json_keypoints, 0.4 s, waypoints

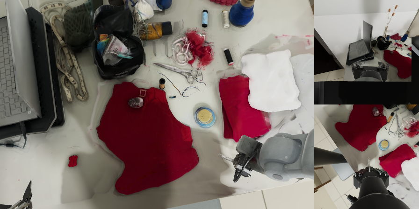R 249 -259 62, 10 14 -99, 82 -57 0, 8. L 292 337 208, 78 -20 -59, -26 -97 -1, 89. Camera 159 -9 1215, 25 -5 -97, -18 -98 0
{"right": {"points": [237.7, -275.7, 180.1, 237.7, -251.1, 61.8, 261.1, -267.1, 61.8]}, "left": {"points": [198.4, 361.6, 278.7, 277.8, 284.1, 207.4, 306.1, 389.8, 208.1]}}

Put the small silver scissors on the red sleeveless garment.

{"right": {"points": [313.9, -133.1, 193.9, 316.2, -110.3, 75.6, 333.7, -120.1, 75.8]}}
